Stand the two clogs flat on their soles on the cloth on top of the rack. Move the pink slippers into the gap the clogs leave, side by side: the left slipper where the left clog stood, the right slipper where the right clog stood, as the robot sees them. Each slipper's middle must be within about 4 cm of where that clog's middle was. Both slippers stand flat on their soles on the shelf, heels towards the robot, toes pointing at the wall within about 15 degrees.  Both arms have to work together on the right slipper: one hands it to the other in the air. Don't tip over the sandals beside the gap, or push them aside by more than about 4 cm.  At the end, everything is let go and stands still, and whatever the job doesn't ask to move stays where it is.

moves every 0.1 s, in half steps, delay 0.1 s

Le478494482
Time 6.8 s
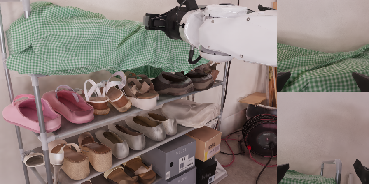C517 R607486483446453570583485553086e696502382 L512498422461489591592502540087e587503301

Le453488465
Le443484458
Le442482462
Le441480466
Le440478470
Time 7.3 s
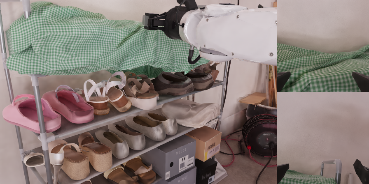C517 R607486483446453570583485553086e696502382 L512497422461489591592502540087e574499293

Le430472467
Le420468467
Le415464470
Le411460475
Le410458479
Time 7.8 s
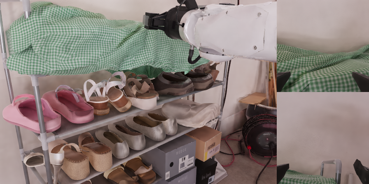C517 R607486483446453570583485553086e696502382 L512497422461489591592502540087e562494289

Le409456485
Le408454488
Le408452495
Le409450501
Le410448505
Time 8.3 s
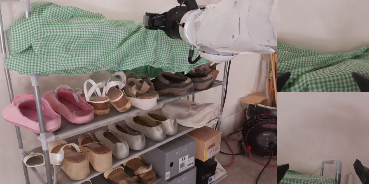C517 R607486483446453570583485553086e696502382 L512497422461489591592502539087e546486287

Le415450511
hold
hold
hold
hold
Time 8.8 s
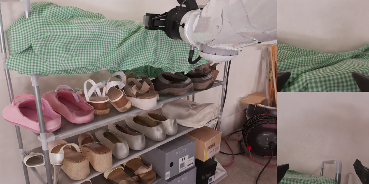C517 R607486483446453570583485553086e696502382 L512498422461489591592502539087e538481287

hold
hold
R499508496503500495500 L497500487500500500460
R500516492505500487500 L495500472500498500460
R501538480511500472500 L488500441499496498460
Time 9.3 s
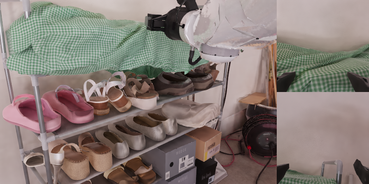C517 R607487482445453569582480553086e697501381 L512498419460490591592502540054e538476285

R501554471516500461500 L485500415497496497477
R503568466520502454500 L474520400493492496489
R501572463523502450500 L463536395493490494500
R501576463522502448500 L451564411489490493500e558476474
R501576465522500448500 L441584427487488495500e544508489
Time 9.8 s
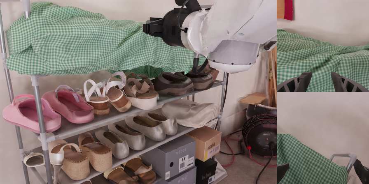C517 R605503473427468561565438544086e700497377 L505505396454496589589499546032e546463276

R495576470525498451500 L435590442487486495500
R492580475527498451500 L437594448487488493500
R486582482527496453500 L438594451487488493500e498532508
R480584482526492455500 L436596450487488493500e501538511
R474584489528490456500 L431596455487488493500
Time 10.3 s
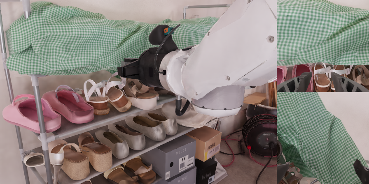C517 R601526465414491551524406524086e700497378 L487531381444510582582498557032e548470278

R470582494529490458500 L427596462485488494500
R466582497529488458500 L422588484485488494500
R466584497529486460500 L418580504487486493500
R468578498526488463500 L422558531491488496500
R471572499524490465500 L428542545493490496500
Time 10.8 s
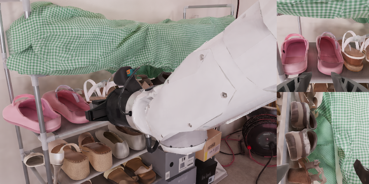C517 R594545464410509542490400501086e699500384 L470550380437522574576500565032e543479284

R478550498517492475500 L446524540497494497500
R488530499510494484500 L465514524496496499500
R496514499504498493500 L483508508
R499504502 L493500504
hold
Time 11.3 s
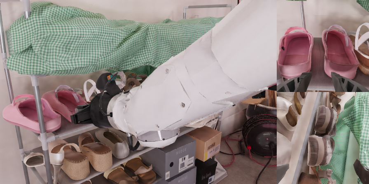C517 R591552464410518540477403491086e697503388 L463554386435525572574500567032e538486290

hold
L496498499
L496500499
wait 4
R490502506
R480506513
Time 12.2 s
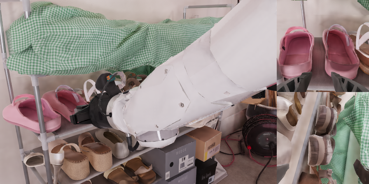C517 R590552464410518540477403492086e695504390 L462554386435525572574501567032e538486290

R457510530
R439514542
R440510540502498501500
R449508530
R455510521
